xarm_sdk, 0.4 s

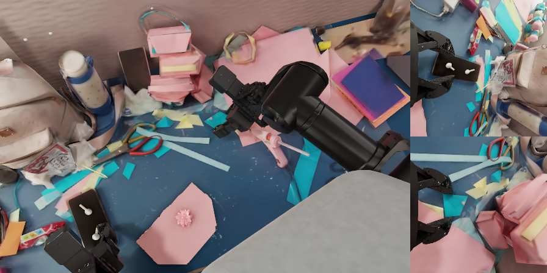R 500 -106 9, 33 27 -91, 63 -78 0, 57. L 290 298 71, 59 26 -76, 40 -92 0, 49. Camera 151 58 873, 34 -11 -93, -31 -95 0
right.set_servo_cartesian([499.8, -106.3, 8.5, -179.9, -25.0, 38.8])
right.set_gripper_position(520)
left.set_servo_cartesian([290.1, 298.1, 71.4, -179.8, -40.3, 23.7])
left.set_gripper_position(450)

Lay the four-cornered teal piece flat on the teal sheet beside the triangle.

right.set_servo_cartesian([499.7, -106.6, 28.7, -179.9, -25.0, 38.8])
right.set_gripper_position(499)
left.set_servo_cartesian([290.1, 298.0, 71.3, -179.8, -40.3, 23.7])
left.set_gripper_position(455)
